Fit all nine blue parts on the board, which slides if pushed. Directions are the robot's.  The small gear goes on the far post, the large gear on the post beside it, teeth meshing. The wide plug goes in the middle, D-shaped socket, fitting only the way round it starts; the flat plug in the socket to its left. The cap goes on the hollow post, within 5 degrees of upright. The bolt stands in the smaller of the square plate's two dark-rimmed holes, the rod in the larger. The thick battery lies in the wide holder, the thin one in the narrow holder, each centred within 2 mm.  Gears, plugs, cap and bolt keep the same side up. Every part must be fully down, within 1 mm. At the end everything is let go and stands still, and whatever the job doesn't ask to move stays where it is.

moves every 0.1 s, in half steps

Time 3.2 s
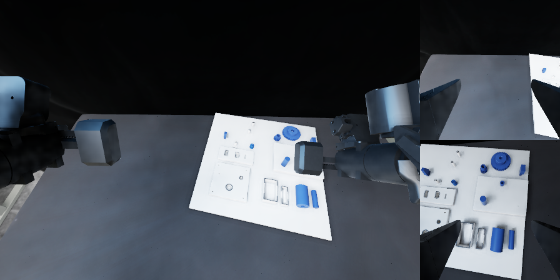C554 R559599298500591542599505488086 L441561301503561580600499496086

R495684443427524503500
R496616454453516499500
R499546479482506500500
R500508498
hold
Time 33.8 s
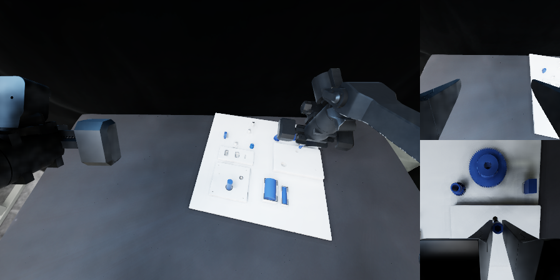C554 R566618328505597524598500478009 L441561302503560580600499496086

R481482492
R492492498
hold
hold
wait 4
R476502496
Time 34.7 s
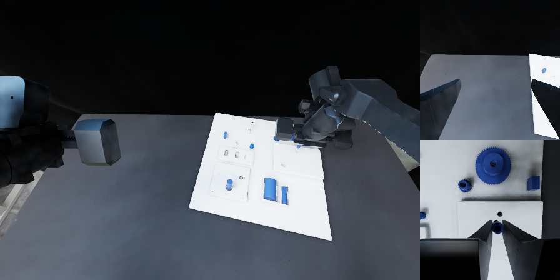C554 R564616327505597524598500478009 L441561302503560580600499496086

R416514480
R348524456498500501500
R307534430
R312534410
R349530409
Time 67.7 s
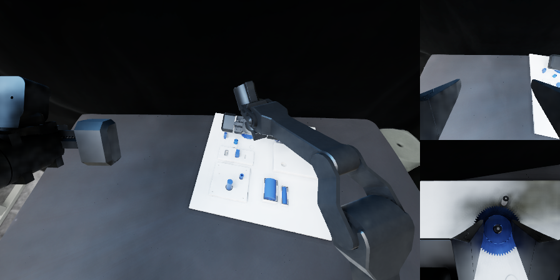C554 R530628353513583555598500478030 L441561302503560580600499496086

hold
hold
R500500500500500500514
R500500500500500500513
R500494500502500500508
R500490500
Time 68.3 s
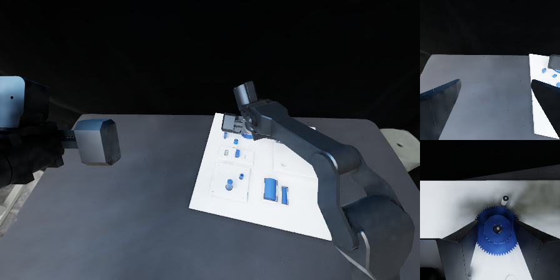C554 R530628353513582555598500478042 L441561302503560580600499496086

R500488500
R500486500
R511480498500500500487
R520472494502500499487
R529468492502500499495
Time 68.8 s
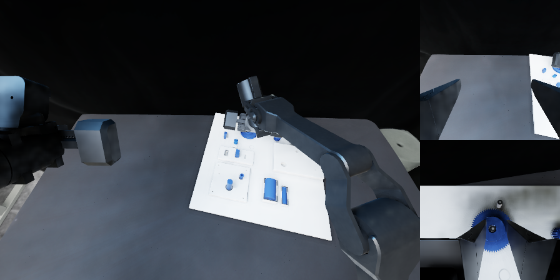C554 R532623352513582556598500478027 L441561302503560580600499496086

R533466489504500499505
R524480493
R509494496
hold
hold
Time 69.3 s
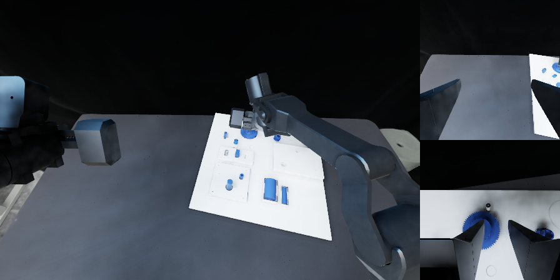C554 R536620351513581557598499479029 L441561302503560580600499496086

hold
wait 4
R511502498
R538510495502500500500
R571518486506500499500
R588524476507500497500
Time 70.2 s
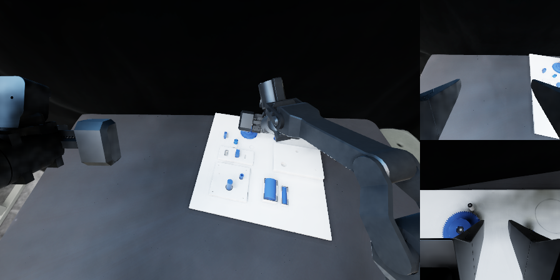C554 R546622349513580559598500478029 L441561302503560580600499496086

R583522470507500496500
R555516476505500497500
R524508487
hold
hold
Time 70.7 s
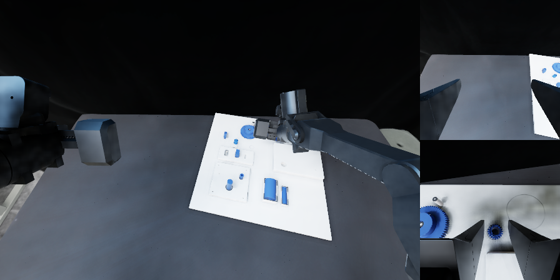C554 R555625346514578561598499479029 L441561302503560580600499496086

hold
hold
R498506500
R498510500
R500512500
R502512500
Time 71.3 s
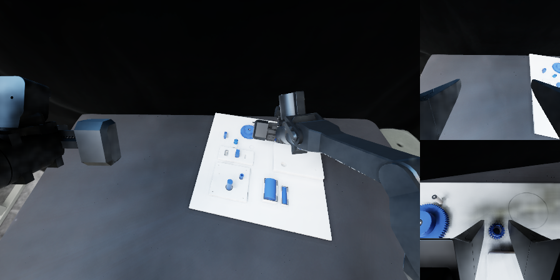C554 R555626346514578561598500479029 L441561302503560580600499496086

R502508500
R500512498
R500508498
R500504500
R500502500500500500480
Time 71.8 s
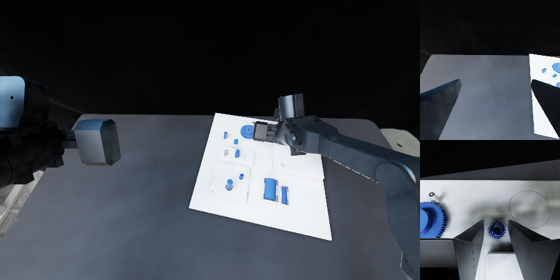C554 R555628345514578561598500479023 L441561302503560580600499496086

R500502500500500500480
R500502500500500500492
hold
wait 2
R500494500
R500488500
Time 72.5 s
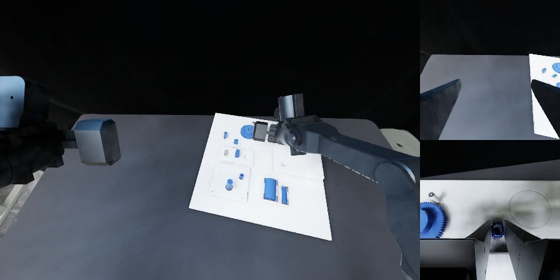C554 R555627345514578561598500479012 L441561302503560580600499496086

R488474505
R478462513502502500500
R464452522502504500500
R454450528
R471466518
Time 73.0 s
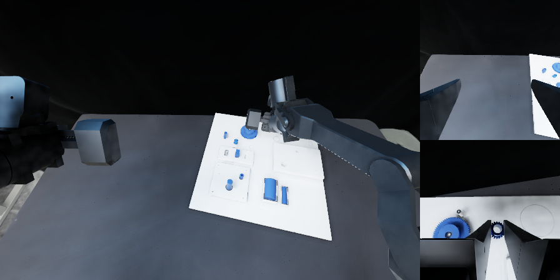C554 R547618350515577562597500477012 L441561302503560580600499496086

R490488506
R504504501
hold
hold
hold
R491502504500502500500
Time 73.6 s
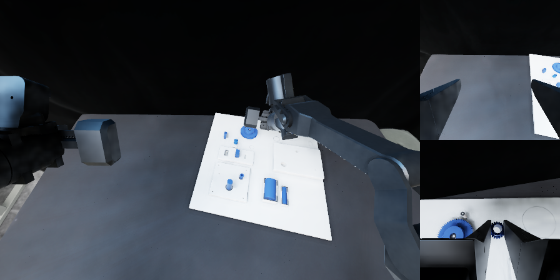C554 R547617351515577562597500477012 L441561302503560580600499496086

R475508519
R453512534
R444518538500502500500
R443516534
R462512522
